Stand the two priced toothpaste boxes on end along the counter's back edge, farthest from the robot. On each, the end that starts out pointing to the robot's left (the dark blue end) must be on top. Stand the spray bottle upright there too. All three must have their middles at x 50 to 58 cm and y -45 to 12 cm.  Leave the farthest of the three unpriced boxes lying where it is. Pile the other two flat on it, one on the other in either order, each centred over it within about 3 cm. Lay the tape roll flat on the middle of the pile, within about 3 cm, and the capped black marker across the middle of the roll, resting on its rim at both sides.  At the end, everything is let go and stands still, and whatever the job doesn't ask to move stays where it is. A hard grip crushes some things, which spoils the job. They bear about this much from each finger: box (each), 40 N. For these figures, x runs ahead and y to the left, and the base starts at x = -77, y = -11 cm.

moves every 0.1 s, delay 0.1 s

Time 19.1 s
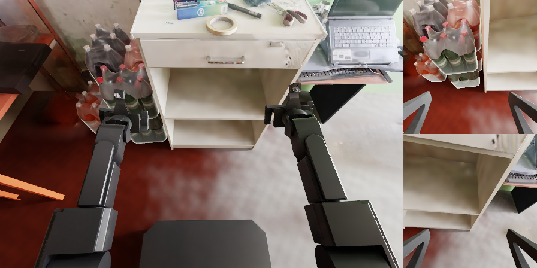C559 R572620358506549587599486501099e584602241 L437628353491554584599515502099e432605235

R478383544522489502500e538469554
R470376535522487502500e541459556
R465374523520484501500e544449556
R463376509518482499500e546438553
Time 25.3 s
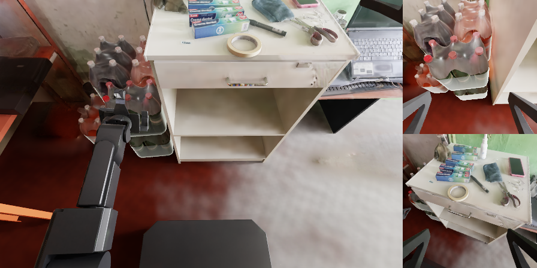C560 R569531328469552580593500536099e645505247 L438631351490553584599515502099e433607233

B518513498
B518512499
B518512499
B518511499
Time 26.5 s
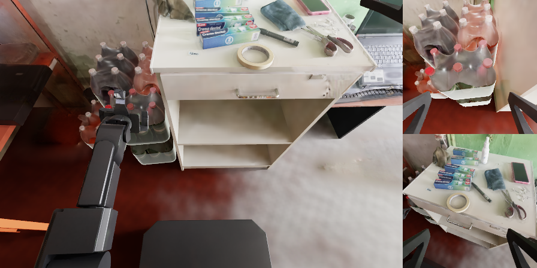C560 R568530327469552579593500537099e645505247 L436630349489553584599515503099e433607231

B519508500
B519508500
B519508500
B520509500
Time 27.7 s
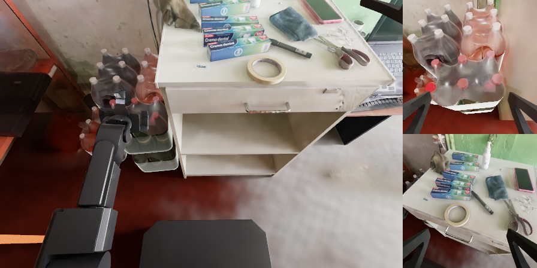C559 R568528329468552579593500537099e646503249 L437628350489553584599515503099e434605232

B519509500
B519509500
B520509500
B520509500
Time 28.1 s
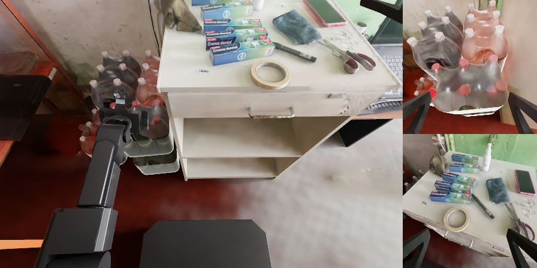C560 R568529327469552580593500536099e645504246 L437629349490553584599515502099e433606232

B520509500
B520508500
B520508500
B520508500
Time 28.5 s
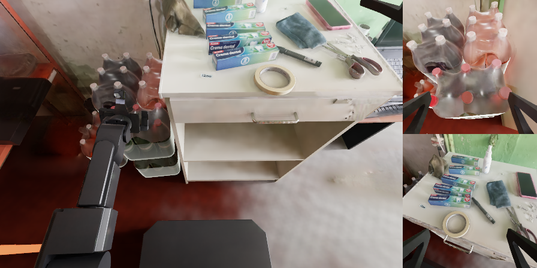C560 R569529328469552580593500536099e645504247 L437629350490553584599515503099e434606232

B520509500
B520509500
B519509500
B519509500
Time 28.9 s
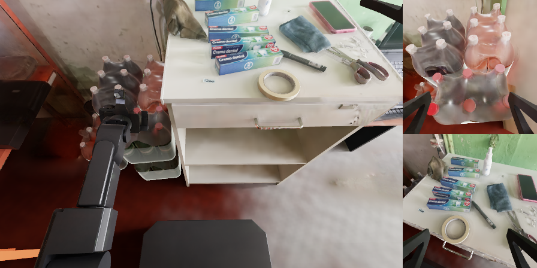C560 R565535325469552580593500536099e642510244 L434635347490553584599515503099e430612229

B519509500
B520508500
B520508500
B520508500
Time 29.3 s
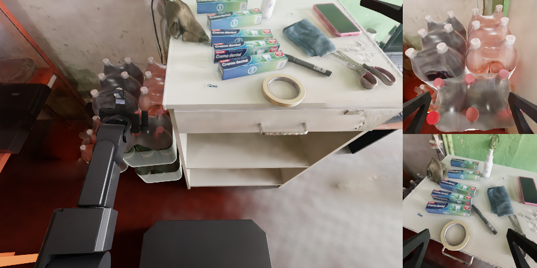C559 R564528329469552580593500536099e641503248 L433628351490553584599515503099e429605233

B520509500
B520509500
B520509500
B520509500
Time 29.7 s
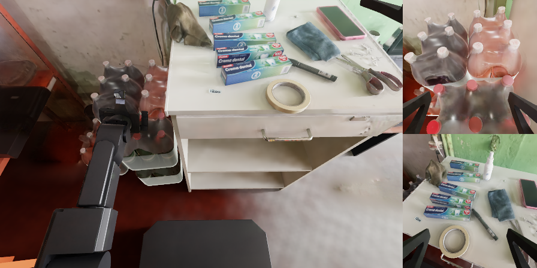C560 R570528328470552580594500535099e646503247 L439628352491553584599515502099e435605234

B519509500
B519509500
B519508500
B519508500
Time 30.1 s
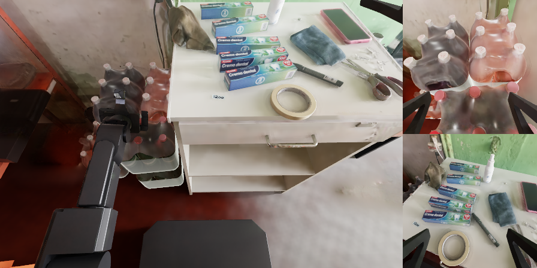C560 R570531325470552580593500536099e646505244 L438631348490553584599515502099e434607230

B520508500
B520509500
B520509500
B520509500
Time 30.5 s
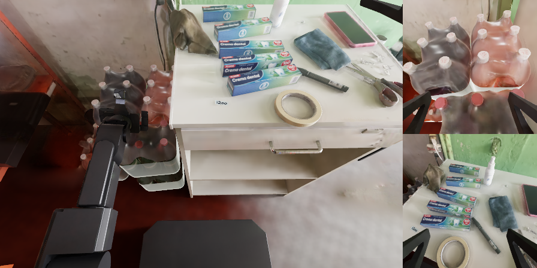C559 R569528328470552580594500535099e644502246 L438628352491553584599515501099e432604235

B520509500
B520509500
B520508500
B520508500
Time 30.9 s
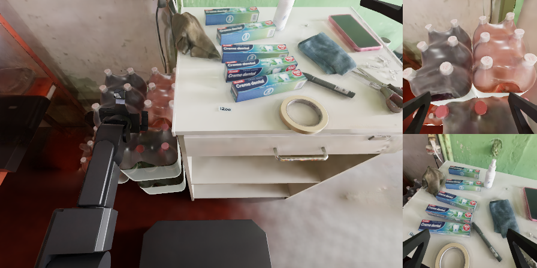C560 R566535329469552580593500536099e643510248 L435635352490553584599515502099e431612234

B519508500
B519509500
B519509500
B520509500
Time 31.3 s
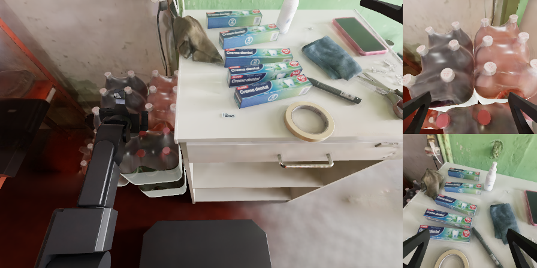C559 R573530325470552580594500535099e648505243 L442630349491553584599515502099e437607231

B520509500
B520509500
B520509500
B520509500
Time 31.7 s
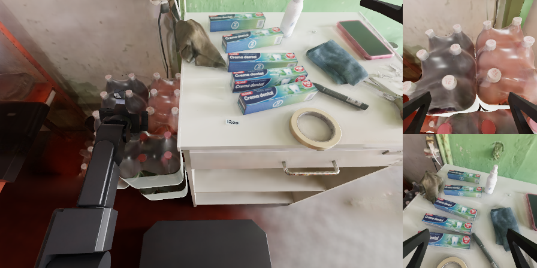C559 R567530326470552580594500535099e643504244 L436630350491553584599515502099e431606232

B520508500
B520508500
B520508500
B519509500
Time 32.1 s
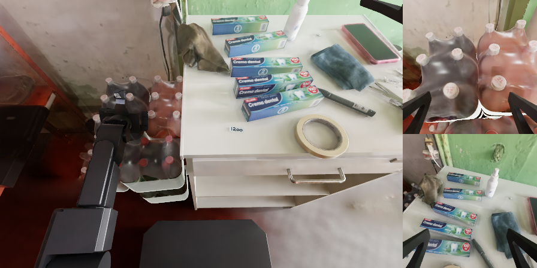C559 R571530327470552580593500536099e647505246 L440630350490553584599515502099e435606232

B519509500
B519509500
B519509500
B520508500
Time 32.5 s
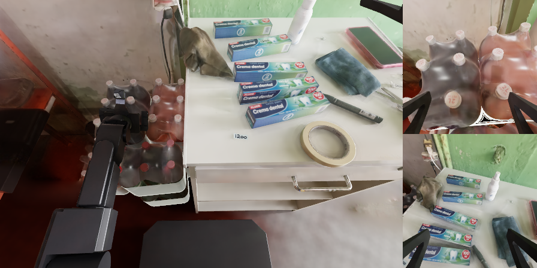C559 R566529327469552580593500536099e643504246 L435629349490553584599515503099e431606232

B520508500
B520508500
B520509500
B520509500
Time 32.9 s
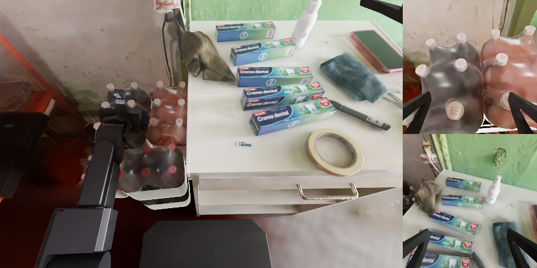C560 R566534332469552580593500536099e643508251 L435634353490553584599515503099e431610235

B520509500
B515507500
B510505500
B506503500
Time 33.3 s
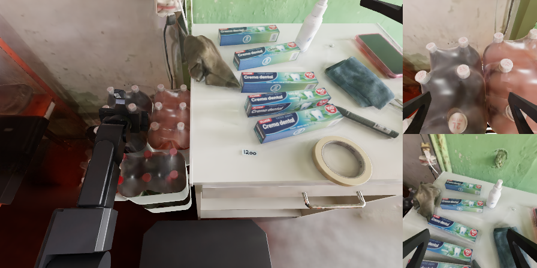C560 R570532329470552580594500535099e646507247 L439632352491553584599515502099e434608234

hold
hold
hold
hold
R517524523496504500481
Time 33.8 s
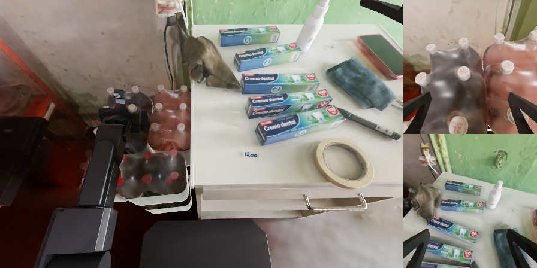C560 R570532329470552580594500535099e646507247 L439632352491553584599515502099e434608234

R534548547492508500481
R545561563492510499491
R538555564497506498500
R526546556500502499500
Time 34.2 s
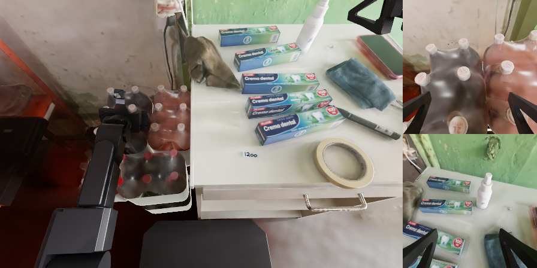C560 R580548347473555579595501532079e644510254 L439632352491553584599515502099e434608234

R521545551500501499500
R511537541500499499500
R504531534500499499500
R501520522
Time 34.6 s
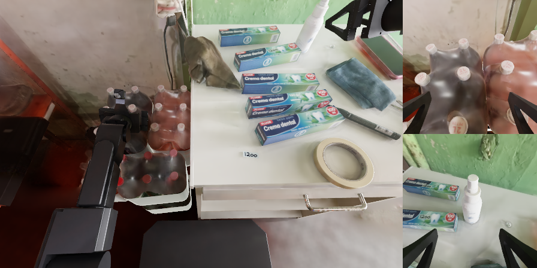C560 R583558362471553580594500534079e641512264 L439632352491553584599515502099e434608234

R500516514499500500500
R500511506
R502510503
R501508501
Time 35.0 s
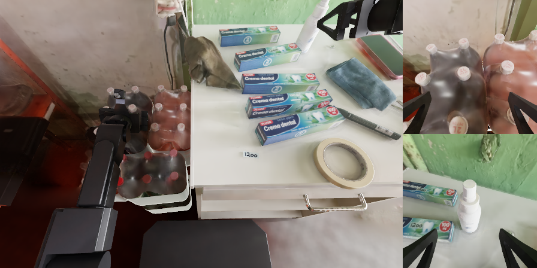C560 R582561367470552580594500535079e639514268 L439632352491553584599515502099e434608234

R501508500
R500508500
R500508500
R500505501
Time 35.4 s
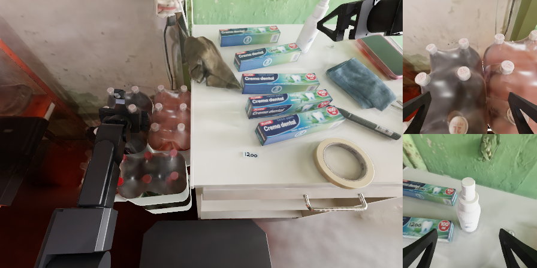C560 R582562367470552580594500535079e639514268 L439632352491553584599515502099e434608234

R500502501
hold
hold
hold
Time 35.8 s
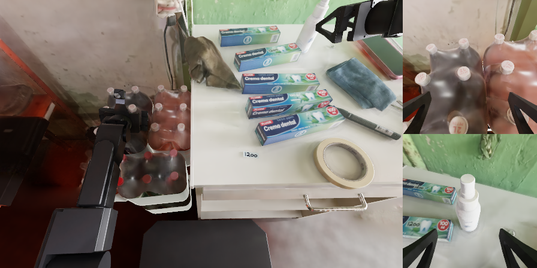C560 R582563367470553579594501535079e638515270 L439632352491553584599515502099e434608234

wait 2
R495512517500501499500
R490524534
R489524532
R497517521
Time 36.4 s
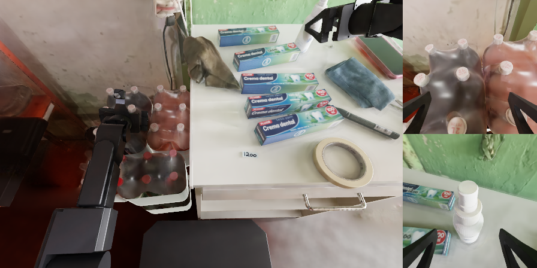C560 R578568375470552580594500535079e634517276 L439632352491553584599515502099e434608234

R501505511
R504504507
R500502502
R498502500
